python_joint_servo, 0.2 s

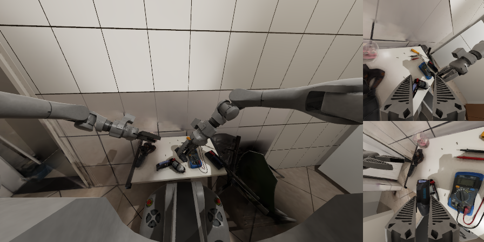R joints 6 -47 -105 -91 133 -54 -6, 207 13 131, -6 61 -79, 40 -71 -58, 42. L joints -24 66 140 -84 -106 26 -48, 279 170 176, 21 -83 -52, -49 -55 67, 71. Base. Camera -241 28 607, 86 -2 -50, -2 -100 1
right.servo_j([0.099, -0.812, -1.829, -1.591, 2.318, -0.949, -0.110])
right.gripper.move(0.042)
left.servo_j([-0.413, 1.146, 2.438, -1.474, -1.853, 0.461, -0.840])
left.gripper.move(0.071)
base.move(0.000, 0.000, 0.000)

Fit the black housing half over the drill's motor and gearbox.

right.servo_j([0.140, -0.729, -1.849, -1.598, 2.340, -0.950, -0.235])
right.gripper.move(0.037)
left.servo_j([-0.451, 1.137, 2.445, -1.482, -1.759, 0.431, -0.802])
left.gripper.move(0.072)
